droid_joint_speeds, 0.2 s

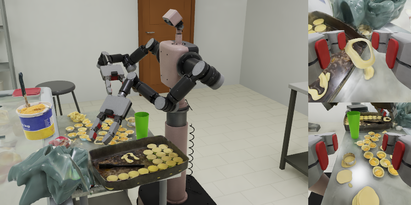R joints -52 55 -135 85 -70 64 -73, 370 -61 202, -2 91 -41, 100 1 -3, 105. L joints -126 -107 152 -76 31 116 -89, 593 385 111, 58 54 -60, 67 -74 -3, 58. Torso joints 87. Base. Camera 814 1850 845, -31 -89 -34, -94 33 0

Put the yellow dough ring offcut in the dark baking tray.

[0.00, 0.00, 0.00, 0.00, 0.00, 0.00, 0.00, 0.00, 0.23, 0.59, 0.12, -0.86, -0.01, 0.57, -0.10, 0.46, 0.000, 0.000, 0.000, 0.00]
